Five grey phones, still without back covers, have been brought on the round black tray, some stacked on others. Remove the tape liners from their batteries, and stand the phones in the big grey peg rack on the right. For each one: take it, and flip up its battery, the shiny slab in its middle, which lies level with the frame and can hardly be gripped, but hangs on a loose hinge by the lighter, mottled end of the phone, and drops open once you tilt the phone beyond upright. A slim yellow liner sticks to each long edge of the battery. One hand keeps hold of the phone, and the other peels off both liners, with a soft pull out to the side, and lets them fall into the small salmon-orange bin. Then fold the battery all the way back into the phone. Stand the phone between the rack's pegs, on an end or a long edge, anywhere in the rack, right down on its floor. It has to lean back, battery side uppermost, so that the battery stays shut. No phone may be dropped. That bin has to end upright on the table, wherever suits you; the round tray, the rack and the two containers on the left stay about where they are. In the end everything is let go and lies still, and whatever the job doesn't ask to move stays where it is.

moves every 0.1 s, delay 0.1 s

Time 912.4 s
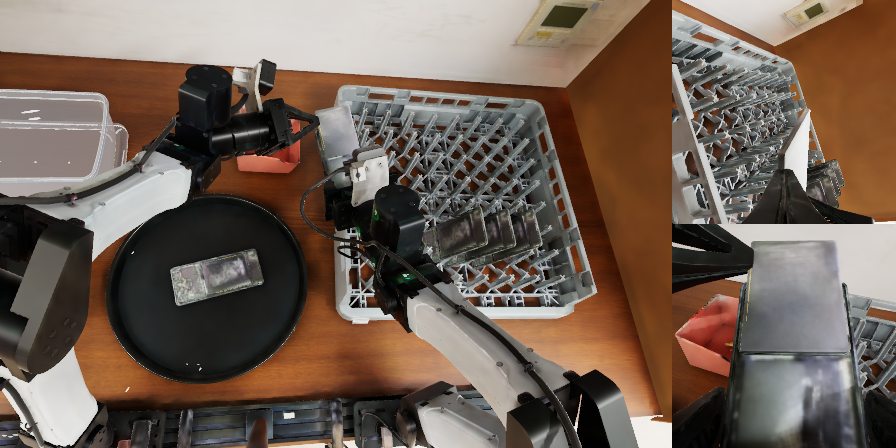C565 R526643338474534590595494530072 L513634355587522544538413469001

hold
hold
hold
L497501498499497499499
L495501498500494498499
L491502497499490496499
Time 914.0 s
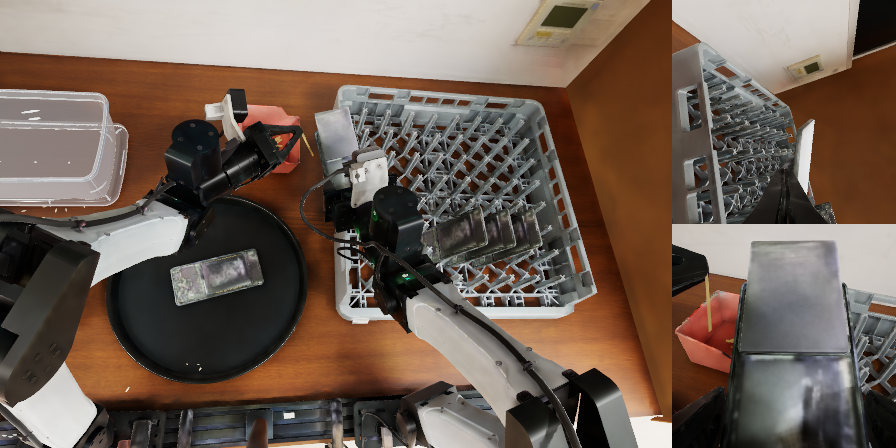C565 R526644338475535590595494529072 L505636352574510567532408478001

R495496499501496500490 L486494495501493499499
R494496499501496500490 L486495494501493498499
R494496499501496500490 L486496494501493498499
R495497499501497500490 L488497494500494499499
R495497499 L490496495500495500499
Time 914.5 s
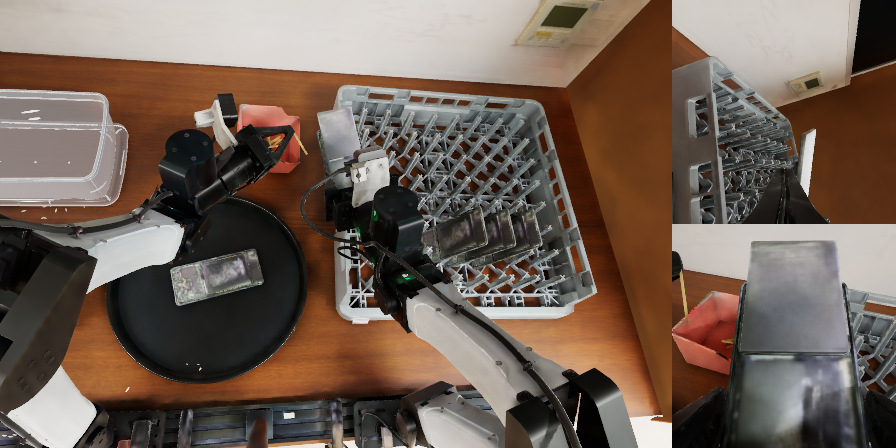C565 R526644338475535590596494529072 L502636351569508572531407481001

R496497500 L493495495501497501499
R497497500 L494494495
R498498500 L495495495
R499498500 L495495494
R500498501 L496495496
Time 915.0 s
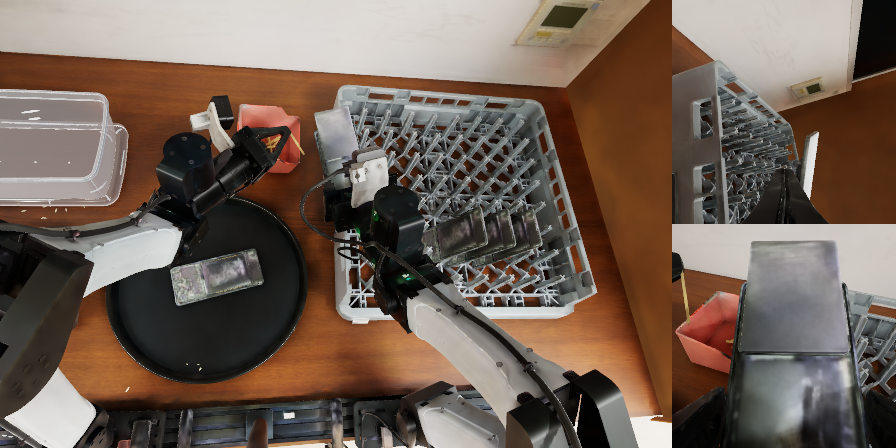C565 R526644338474535590595494530072 L501636351567508574531407482001

L498498498
L499502499
L499504500
L500503500
hold
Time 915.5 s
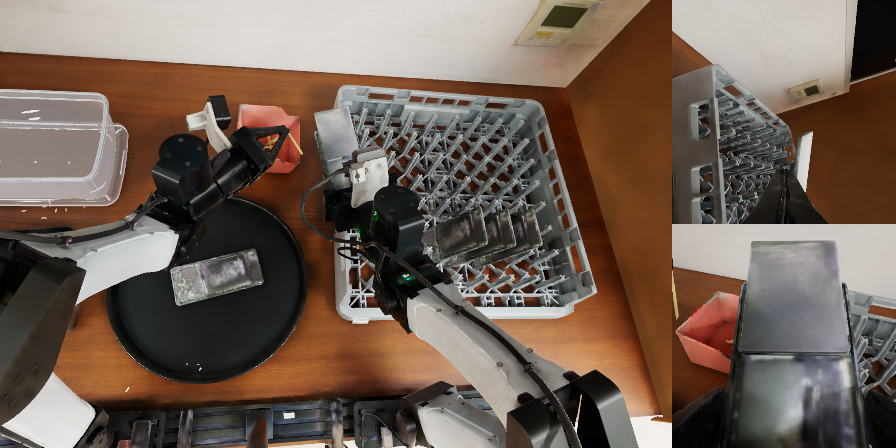C565 R526644338473535590595494530072 L500635350567507574531407481001

hold
hold
hold
hold
hold
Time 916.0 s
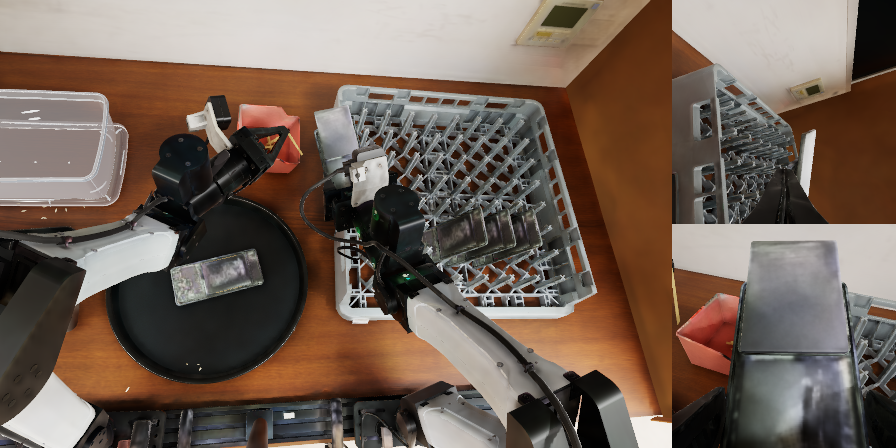C565 R526643338473535590595494530072 L500635350567507574532407481001

hold
R506490494507502497490 L497510510498502505499
R511479488514505494490 L494520520497505510499
R517474482519507492490 L492521530498507514499
R521483478518509489490 L495521535500510515499
R523492478516511487490 L498524533501512515499
R523494478515512486490 L499525532501514515499
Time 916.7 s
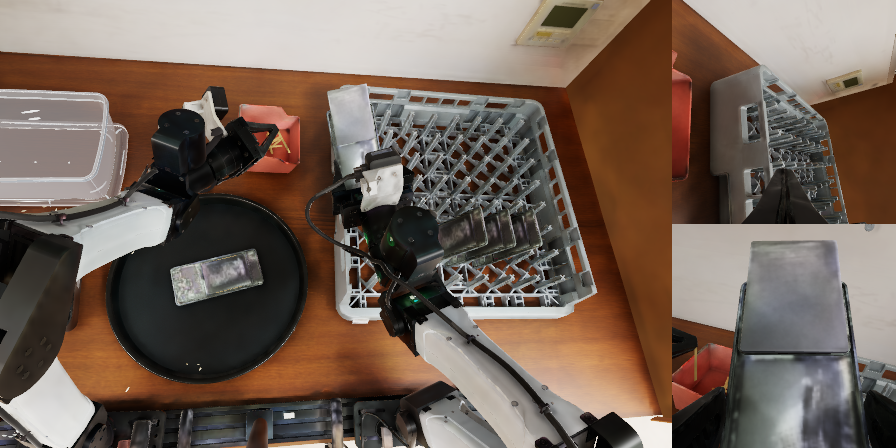C565 R529628334478508597596484523073 L495645358566525570546412488001

R523493479515512487490 L498525532501514516499
R523492479516512487490 L498524533502514516499
R517504486508509489490 L500513524504511510499
R514508488505509489490 L500513522504510509499
R513507488505508490490 L500515521502509509499
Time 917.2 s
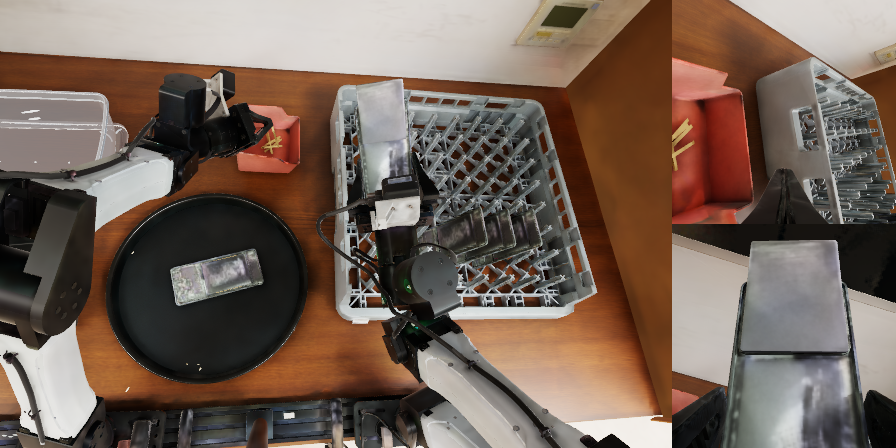C565 R536616328489481598595471506073 L493655368568542560561422486001

R513503487507508491490 L499516524502509509499
R509511491502506492490 L499513519502506506499
R509513494500505493490 L499511517503506504499
R508514494500505494490 L499510515502505504499
R508512494501504495490 L499511516501505504499
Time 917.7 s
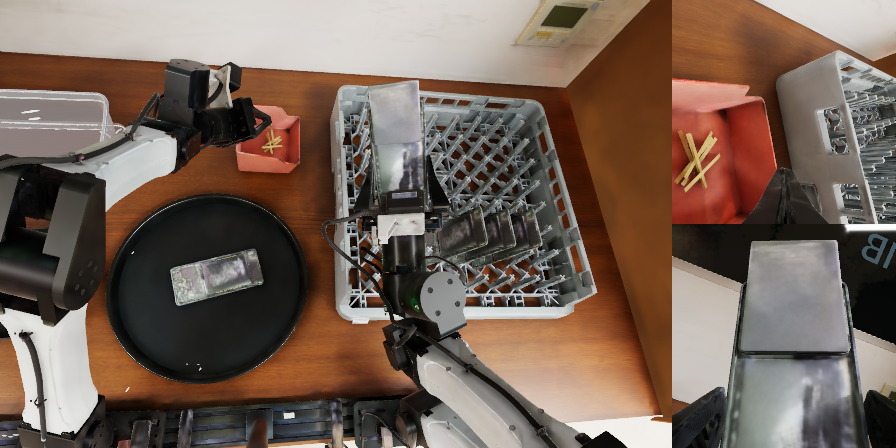C565 R538610324493468594593465495073 L492660373567550554568429482001

R507515496499504495490 L498511515500504503499
R506519498497504495490 L499510514501504502499
R506519498497504495490 L499510513500504502499
R506518498498504495490 L499511513500504502499
R506518498497504495490 L500510513500504502499
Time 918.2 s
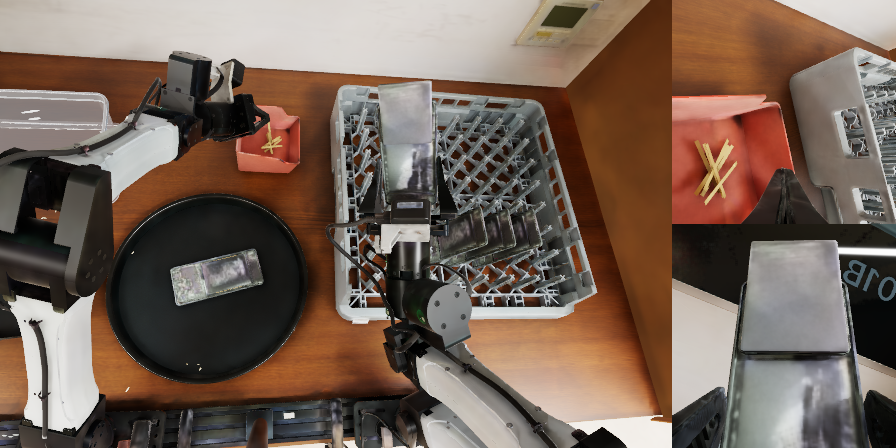C565 R540606321495459591592463489073 L491662376566555551571432480001

R505521500495503496490 L500508511501503501499
R504522501494502496490 L500507508
R503522501494502497490 L500506507
R503521501494501498490 L501506507
R502521501494501498490 L501506507
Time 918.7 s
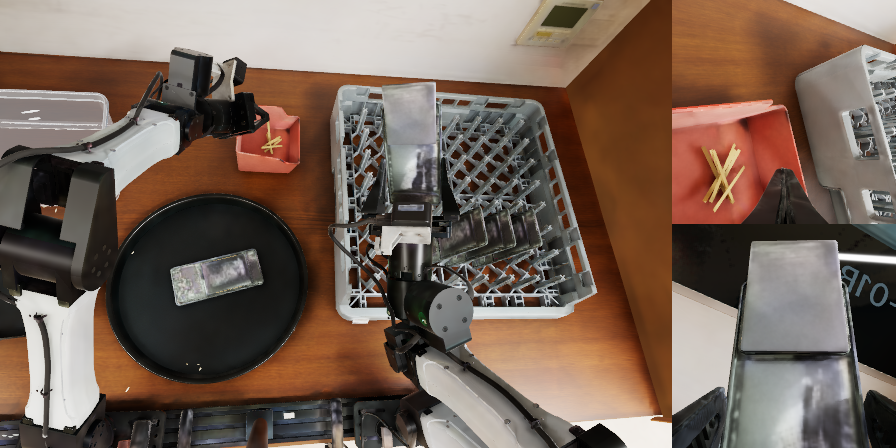C565 R541606321496458591591462486073 L491663377566556550572434479001

R502521501494501498490 L500506507
R502517501495501499490 L500505505
R501511501497501499490 L500502503
R501506501 L501498502
R501503501 L502497501
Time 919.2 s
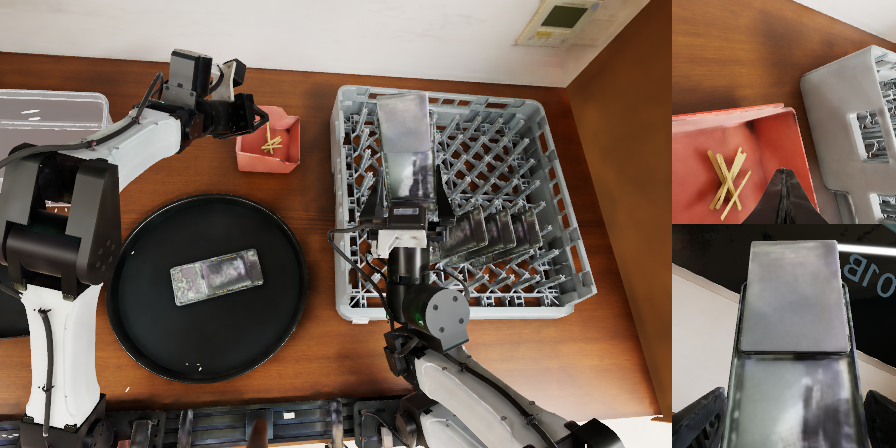C565 R541611321495462593591459488073 L490666379566556549572434479001

L501499501
hold
hold
hold
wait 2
L500500500500500500524
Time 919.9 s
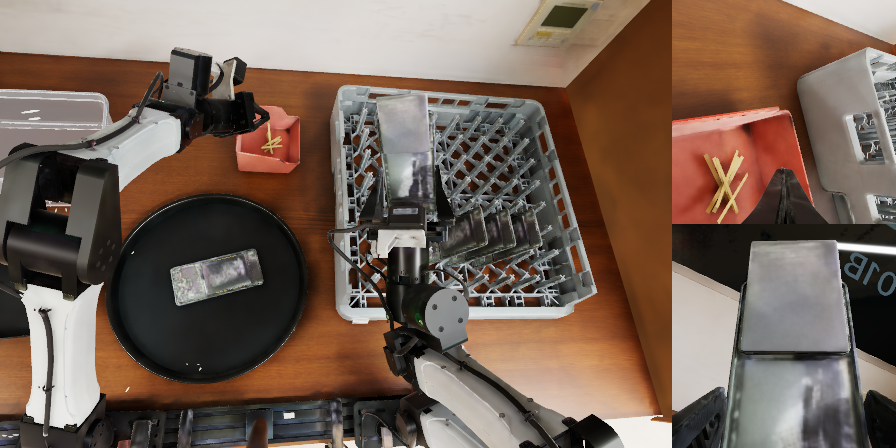C565 R541611321495463593590459488073 L491665379567555550571433478001

L500500500500500500524
R500500500500509479490 L500500499500500500516
R500500500501518457490 L500499499
R500500499501525442490 L492487496502505503500
R500500500501527436490 L485475493506510506500
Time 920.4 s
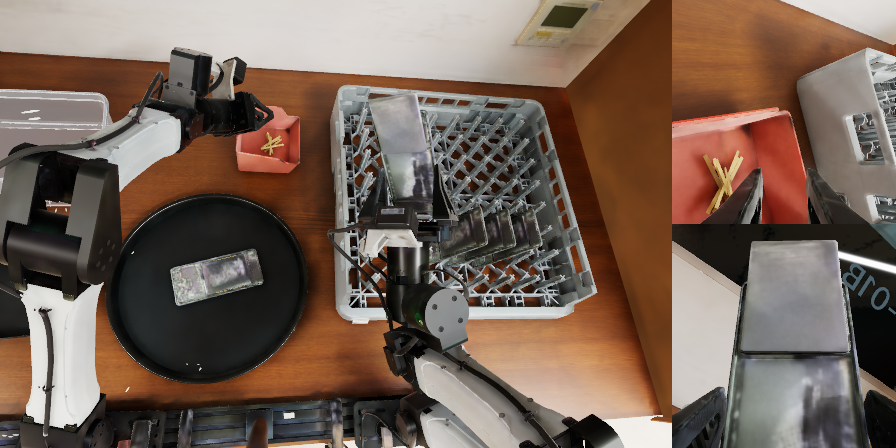C565 R541611321496462593578441480073 L490665379567556549571434478024

R500499500501522447490 L484469495508511506500
R499499499501523445490 L482455496513513507500
R499499499501524442490 L483444493516516508500
R499499499501520451490 L487445493516514506500
R503499498501513467490 L484441490519516506500
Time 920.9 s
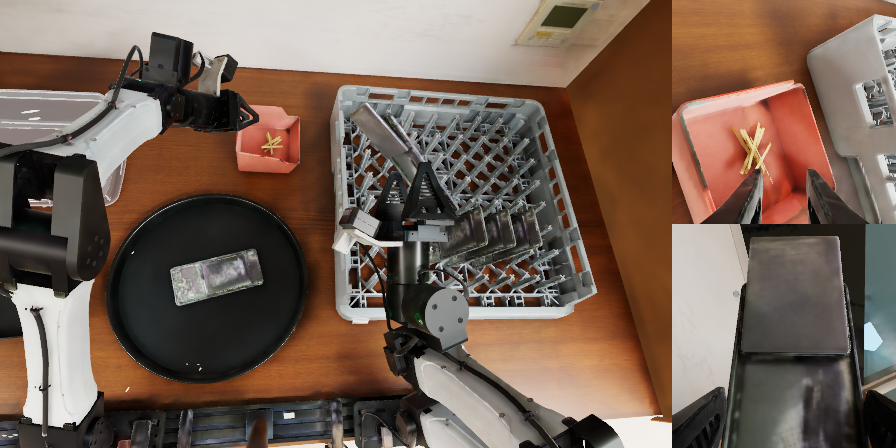C565 R542611322496462593513408463073 L483662376567562540574441468024

R507498497501507482490 L480442482519518508500
R505498496501503491490 L485451484516515506500
R503496497501499496490 L483453482518515506500
R503497498501497498490 L481458474518517507500
R502497498501497499490 L483464475515515507500
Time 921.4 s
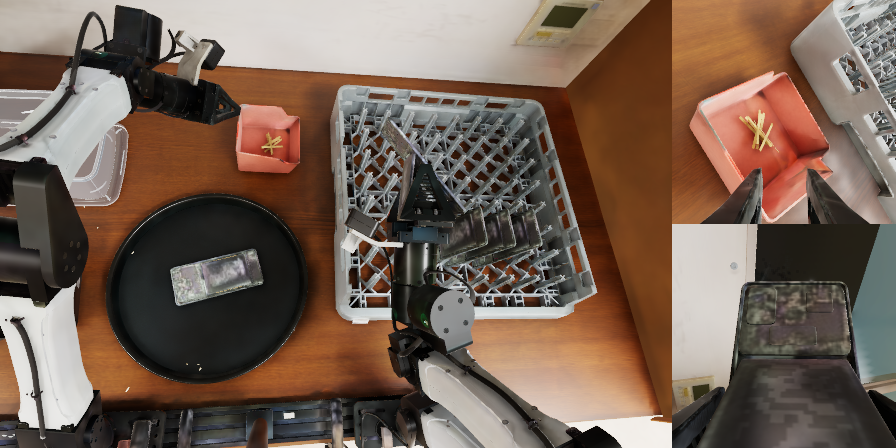C565 R546612321499463593489408463073 L475652370569564535571452448024

R497497498501488518490 L480466471516516507500
R494497498501480538490 L478472466514517508500
R495498499500479540490 L482477468512515507500
R498501499494485528490 L480478467513516507500
R500505499487492514490 L479479462513517508500
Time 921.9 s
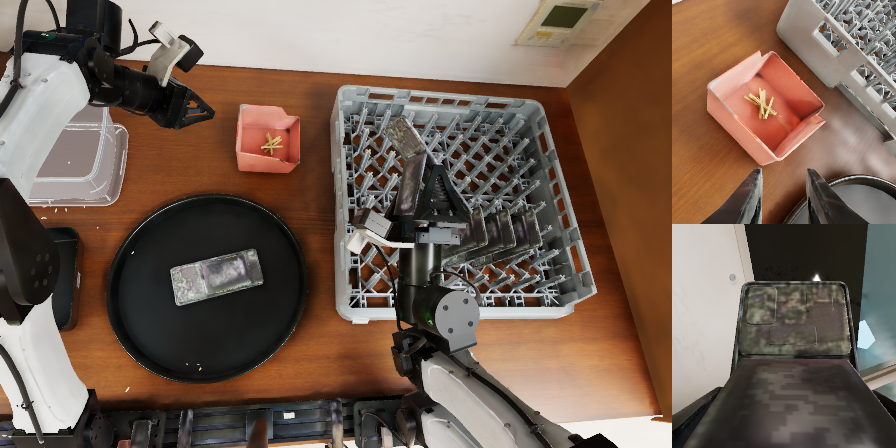C565 R547613321499465594516407466073 L466643361568566531564467431024

R500496496492495507490 L482482466512515507500
R501485496495497504490 L480479467513516507500
R502486499491499501490 L480480462513517508500
R501484499493499500490 L483482467512515507500
R501477499496499500490 L481479467514516508500
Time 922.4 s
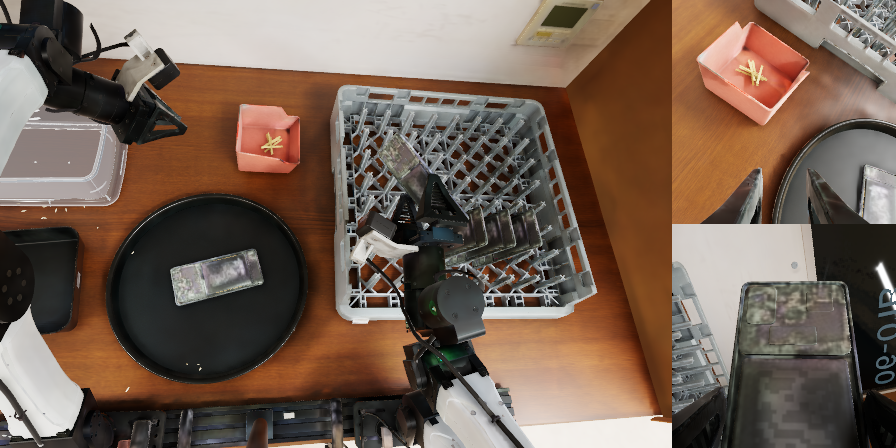C565 R549622321498491600519402492073 L457639350567570526553480418024

R502479500493499499490 L479481463512517509500
R501482500494499499490 L482484467511515508500
R501480500494499499490 L479483469513515509500
R501481500492499498490 L478482465513517510500
R501481500494499499490 L480484468512515509500
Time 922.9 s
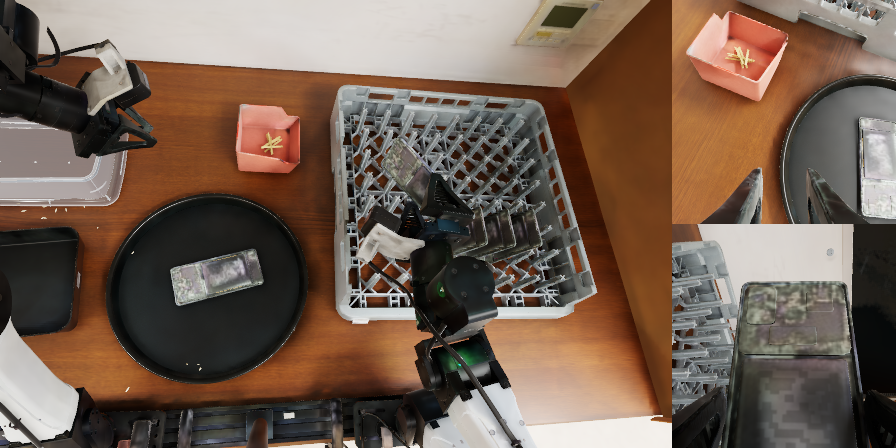C565 R551625321501511599514402511073 L449635339565573522538493408024

R501481500493500498490 L488486480511510507500
R502485500489500497490 L497490487507506504500
R504488501486501495490 L501493488503504502500
R506487502485501495490 L501494488
R506489503484501495490 L501494489
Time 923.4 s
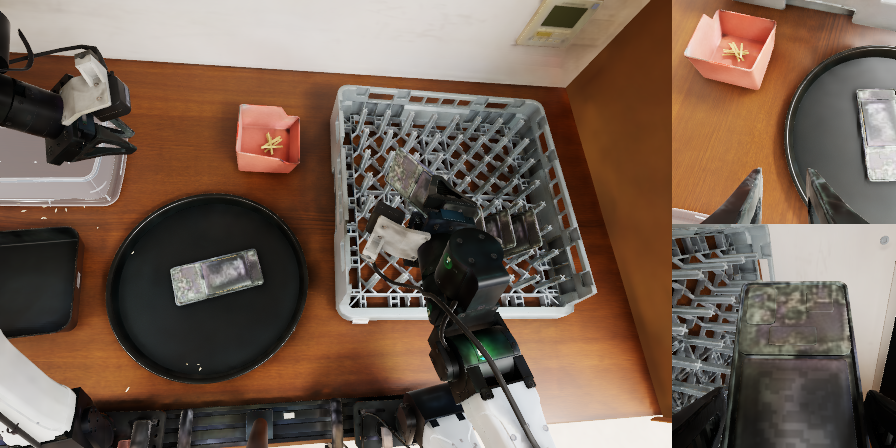C565 R554627320505534594508406534073 L445632336563574522529504404024

R507489503485502495490 L501494489
R506490503485501494490 L501495491
R507493502484502494490 L501498493
R508491503485503493490 L500501496
R509491504485503493490 L500503498
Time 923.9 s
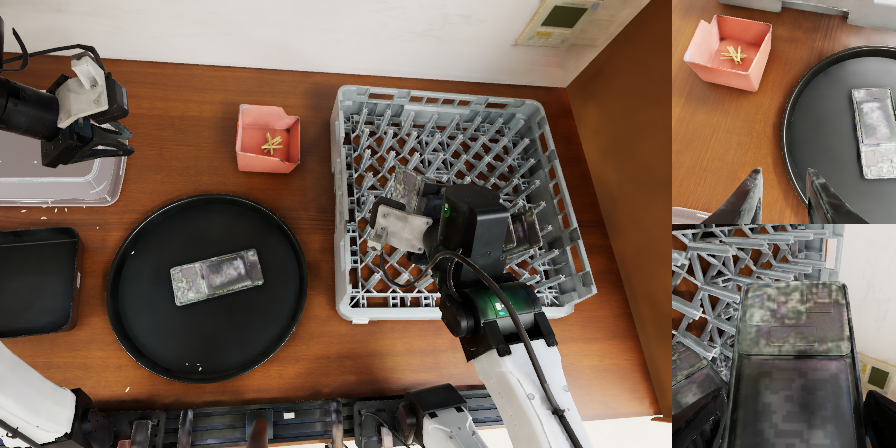C565 R556632319511562578500422563073 L445630333563574522528506404024

R510493504484503493490 L500502499
R510494503483503493490
R510494504483503493490
R510495504484503492490
R510496504484503492490
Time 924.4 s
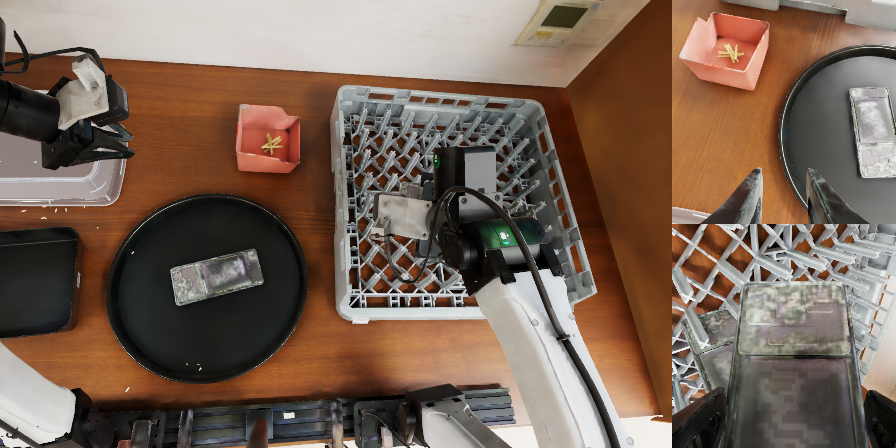C565 R560635318520582554496445584073 L445630333563575522528505404024

R511497503483503492490
R511498503482504492490
R511498504482504491490
R510499504484503492490
R510498504487503493490
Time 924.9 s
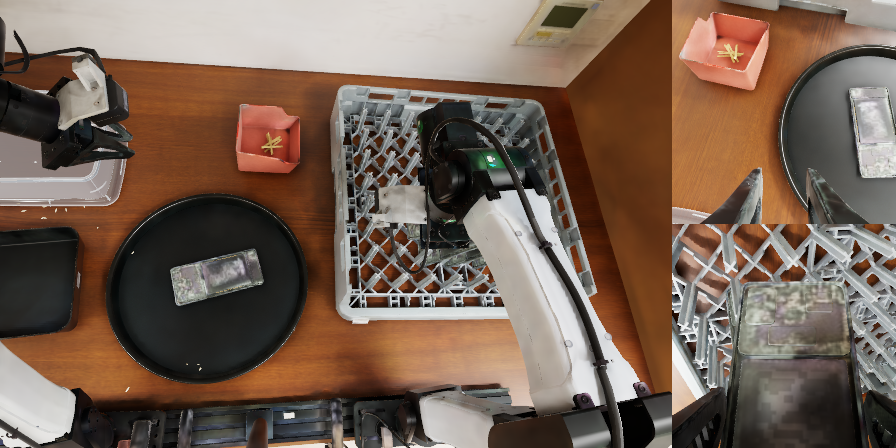C565 R563639318531591526494475597073 L445630333563575522528505404024

R509497503489503494490
R509496502489503494490
R509498502488503493490
R509499502488503493490
R507497502493503495490
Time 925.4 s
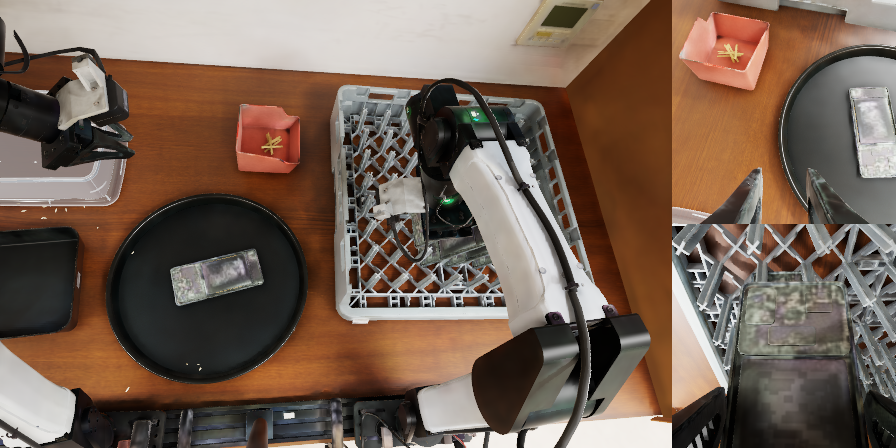C565 R565641319538592506495495600073 L445630333563575522528505404024

R505494502498502496490
R504491501501501497490
R503491500
R503492500
R503492500
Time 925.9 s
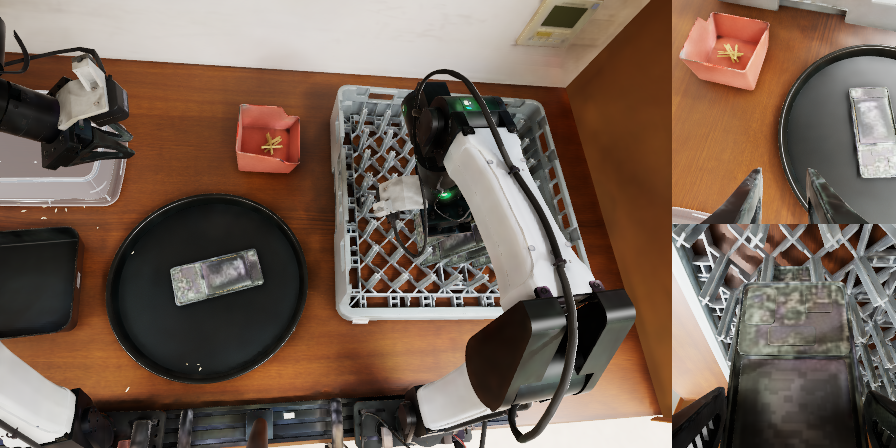C565 R566642319540591502496500600073 L445630333563575522528505404024

R502494500
R501496500
R500498500
hold
hold
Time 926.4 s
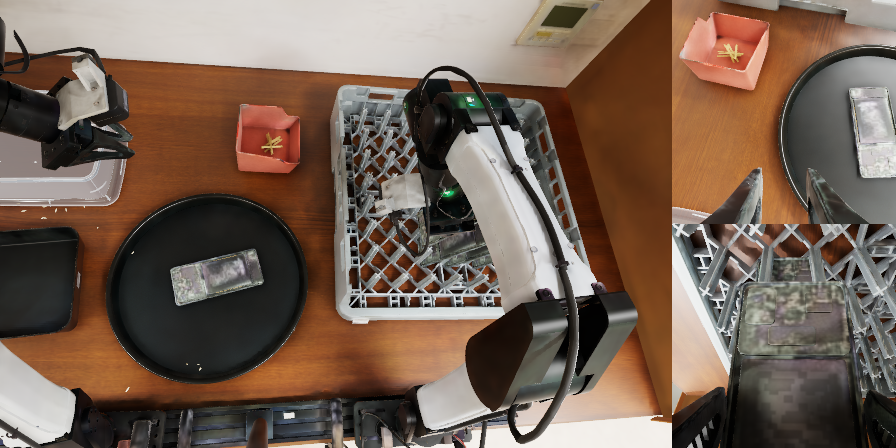C565 R567640319542591503497499600073 L445630333563575522528505404024

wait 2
R499512499499500501490
R498523499499501502490
R497538497
R496544494496500501490
R496536492496500501490
R496532493496500501490
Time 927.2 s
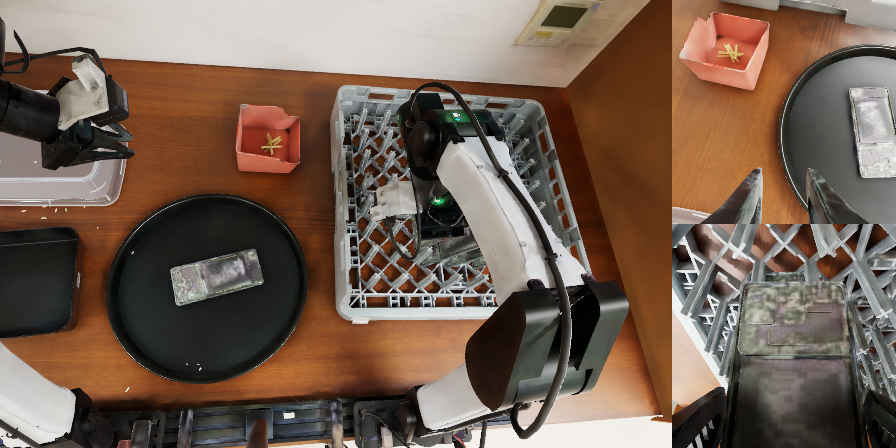C565 R567649320542591503497498600073 L445630333563575522528505404024

R497530494497500501490
R496530494497500501490
R496527493496500501490
R496523493496500501490
R496521493497499501490
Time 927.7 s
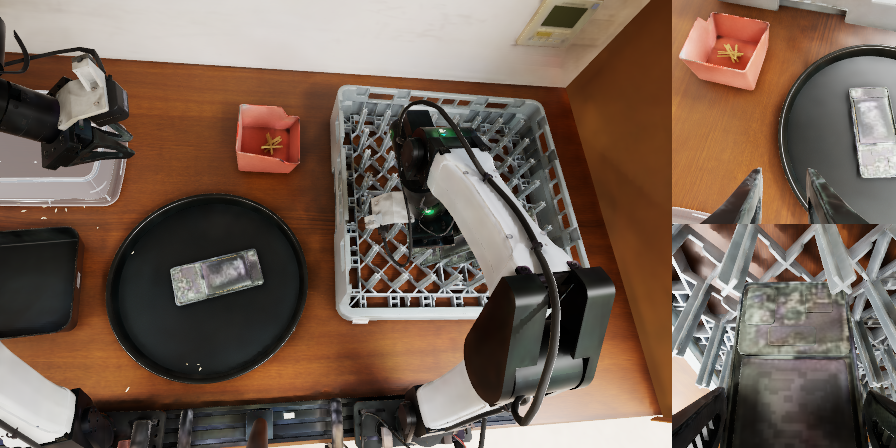C565 R567657320542591503498498600073 L445630333563575522528505404024

R495520493497499502490
R495518493497499501490
R496517493497499501490
R496518493497499501490
R497517493496499501490
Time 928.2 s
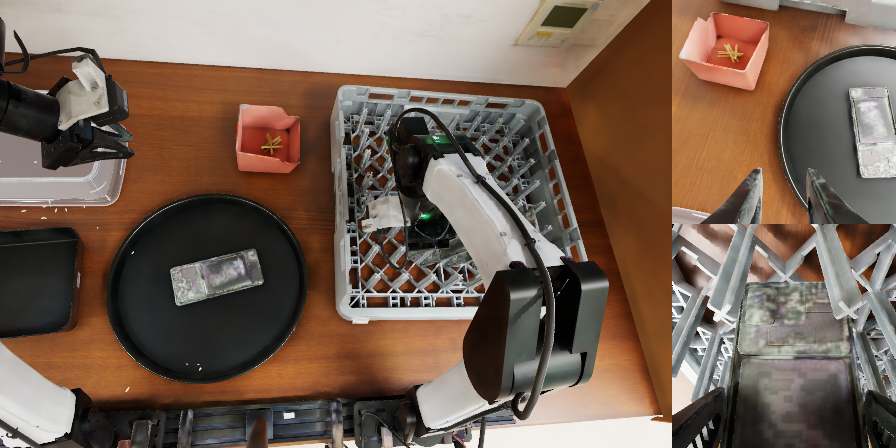C565 R566660320542591503498497600072 L445630333563575522528505404024

R497516493496500501490
R498514493496500501490
R498513493497500501490
R498512493497499501490
R499512493497499501490
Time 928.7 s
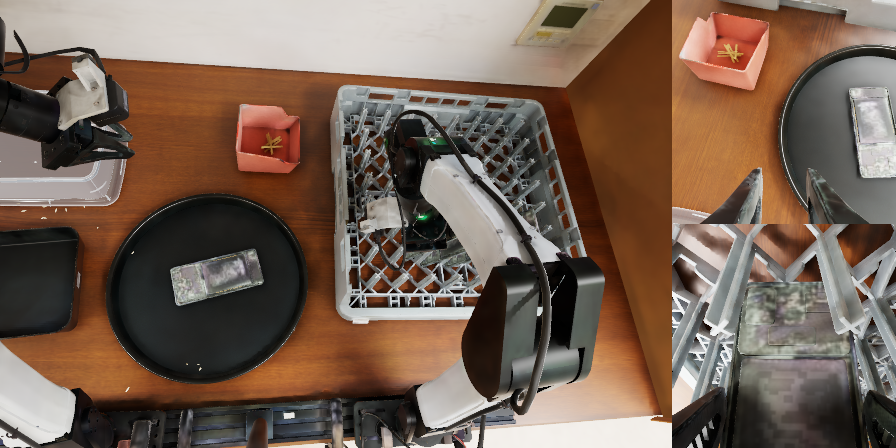C565 R566662320541591503498498600072 L445630333563575522528505404024

R499511492497500501490
R499508493497500500490
R500506495
R500504497
R501502498
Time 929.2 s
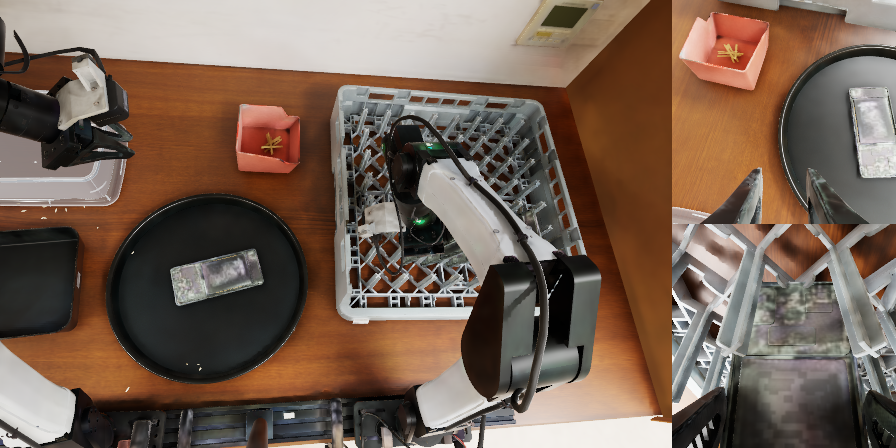C565 R565664319541591501498500600072 L445630333563575522528505404024

hold
hold
R500501500500500500520
R500501500500500500520
R500500500500500500515
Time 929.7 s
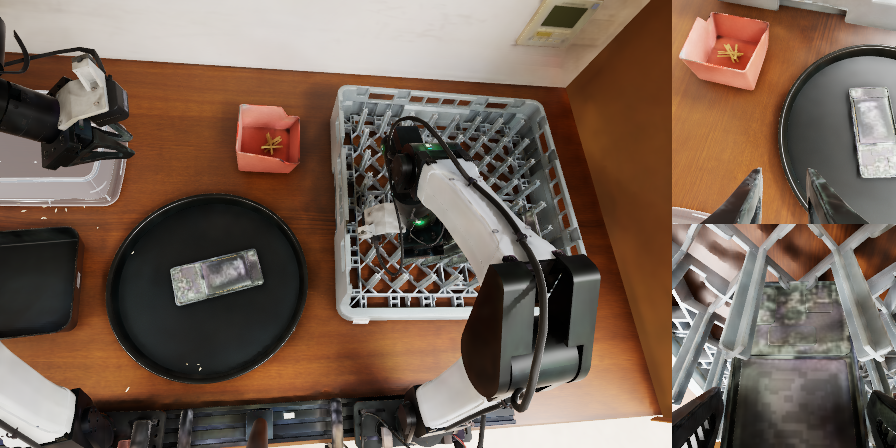C565 R566665318541591501498500600084 L445630333563575522528505404024

hold
R493486501
R488473501
R476464503502499505500
R465462507504498510500
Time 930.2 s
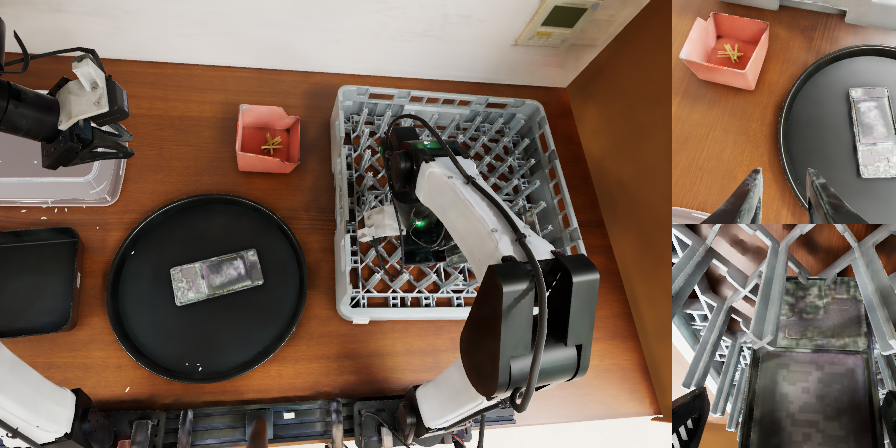C565 R565662316542591497498505600092 L445630333563575522528505404024

R456469504504498515500
R450476501503499519500
R450480498503499520500
R449481497502499522500
R447481495501498523500
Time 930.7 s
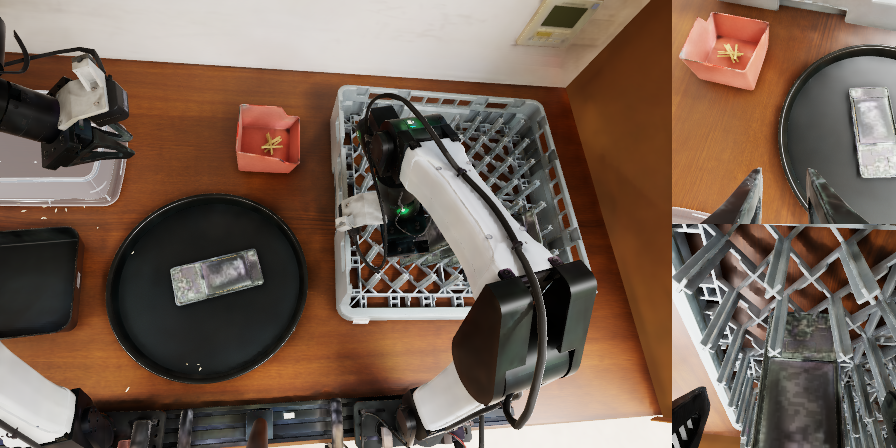C565 R551654316531595497493505600092 L445630333563575522528505404024

R446480495501498523500
R444484494501498524500
R443488493501498525500
R446490493501498524500
R447495493500498524500
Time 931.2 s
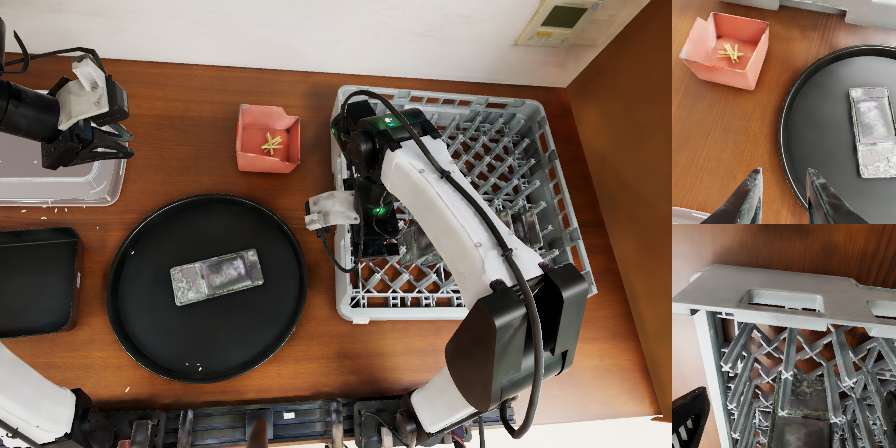C565 R534653313510599494489507599092 L445630333563575522528505404024

R448500491499498525500
R450504489498497524500
R450507485496497523500
R449507485496496524500
R450508485496497523500
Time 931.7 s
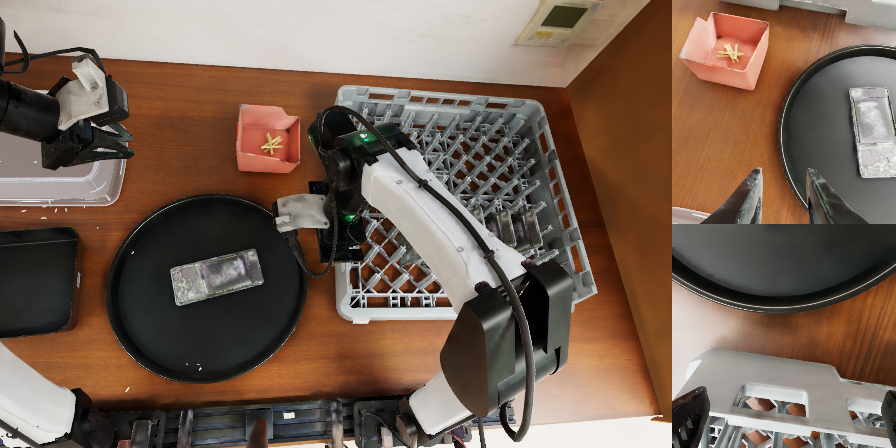C565 R517658312487599495484503599092 L445630333563575522528505404024

R450509484495497523500
R450510484494496523500
R451510483493496522500
R451512483492496522500
R451514482492496522500
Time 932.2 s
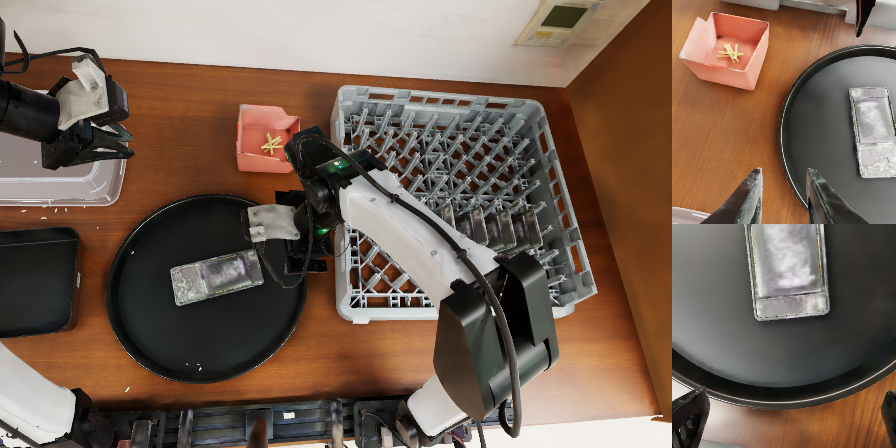C565 R500665309464593493479499598092 L445630333563575522528505404024

R453513481491496521500
R455513480491495521500
R458511481491495520500
R463509482491496518500
R471505483491496515500
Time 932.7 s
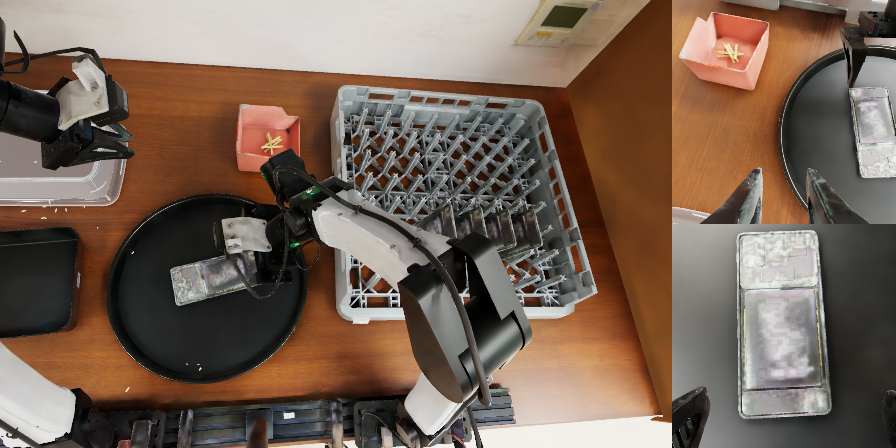C565 R484674307444582489475496597092 L445630333563575522528505404024

R476504485492497513500
R480503487493497512500
R482503487494496510500
R484502487494496509500
R485500489495496509500
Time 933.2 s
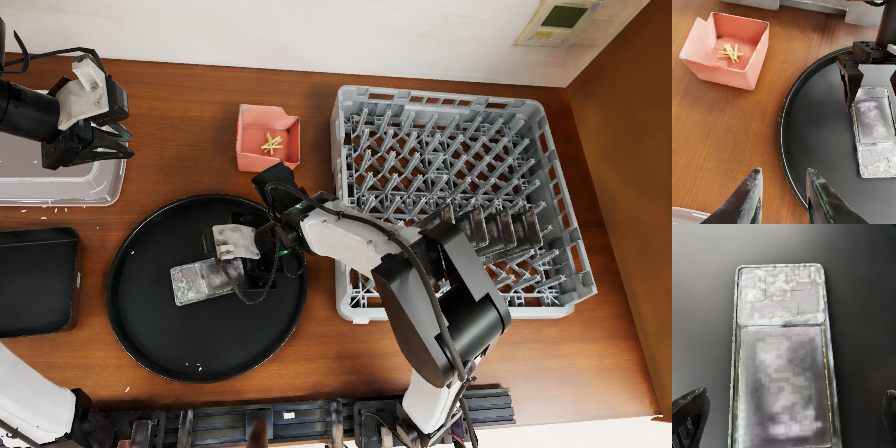C565 R478679305436575485474497596092 L445630333563575522528505404024

R487500489495497509500
R487500489495497508500
R488500489494497508500
R489499489495496507500
R491496490495497506500
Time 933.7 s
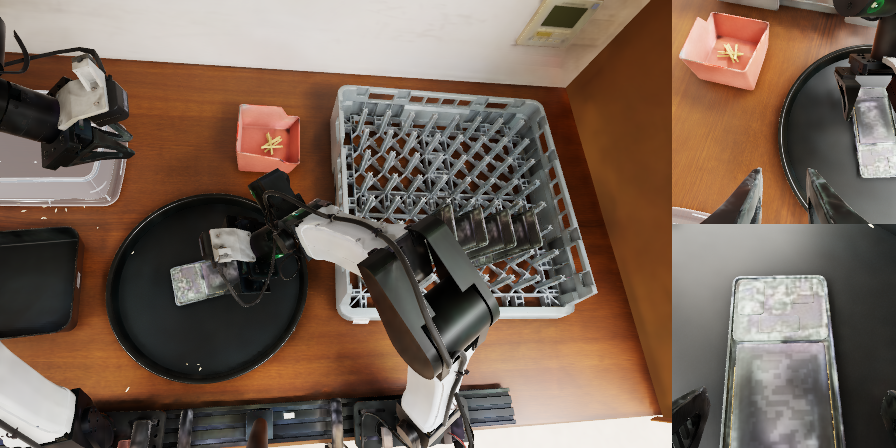C565 R475681304432571483473497596092 L445630333563575522528505404024

R492494491496497505500
R492493492497497505500
R493494492497497505500
R493494492497497505500
R495495493497498504500
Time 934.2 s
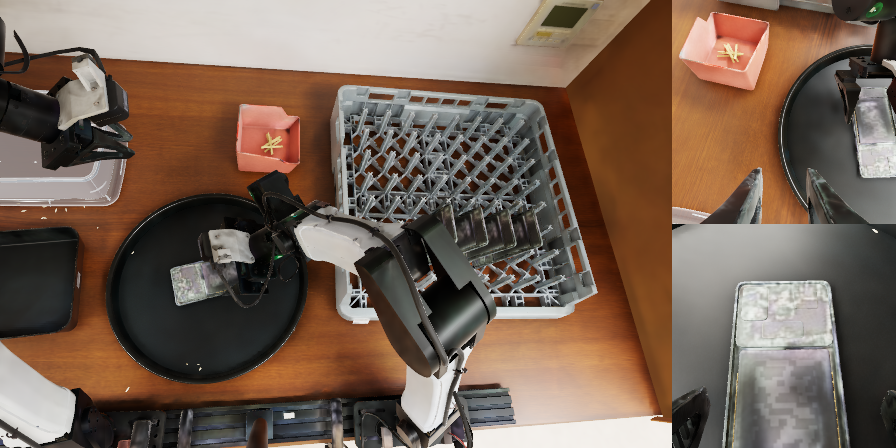C565 R474681303431570482472498596092 L445630333563575522528505404024

R497497496498498503500
R498498498
hold
hold
hold
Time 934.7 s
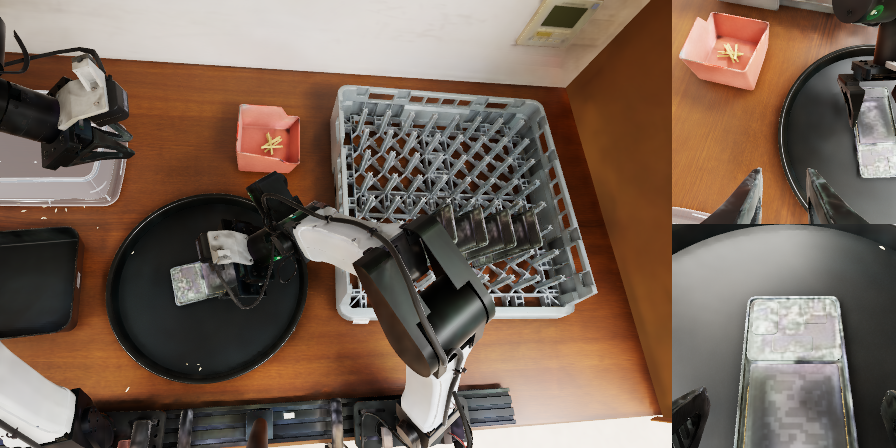C565 R473680301429567478471500596092 L445630333563575522528505404024

hold
R500505501
R500508501501498500500
R500511501
R500508501502498500500
R499505502
